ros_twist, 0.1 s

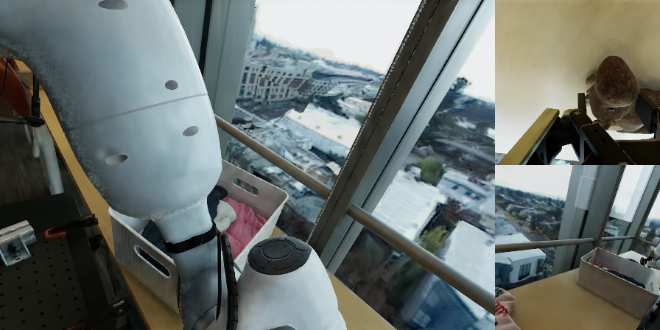R 590 -476 68, 33 -48 -82, 82 58 -1, 53. Camera 304 -414 552, 61 63 -49, 78 -58 22

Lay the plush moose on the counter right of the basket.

twist: {linear: {x: -0.002, y: -0.003, z: 0.000}, angular: {x: 0.00, y: 0.00, z: 0.00}}
gripper: {position: 0.052}
